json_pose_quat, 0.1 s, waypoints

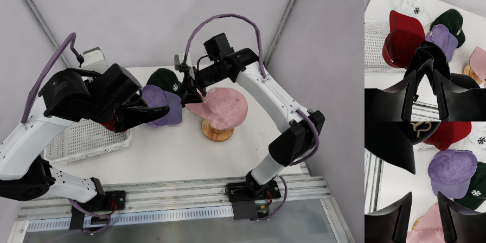R 272 -38 302, 1 86 -52, 100 4 8, 44. L 215 163 377, 85 14 -51, 26 -95 16, 30. Camera -190 -9 841, 55 -3 -84, -7 -100 0
{"right": {"position": [0.272, -0.038, 0.302], "rotation": [0.329, -0.588, -0.643, -0.366], "gripper": 0.044}, "left": {"position": [0.215, 0.163, 0.377], "rotation": [0.005, 0.856, 0.152, 0.493], "gripper": 0.030}}

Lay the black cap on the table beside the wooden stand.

{"right": {"position": [0.257, -0.039, 0.299], "rotation": [0.342, -0.505, -0.689, -0.391], "gripper": 0.045}, "left": {"position": [0.215, 0.162, 0.377], "rotation": [0.007, 0.855, 0.155, 0.495], "gripper": 0.000}}
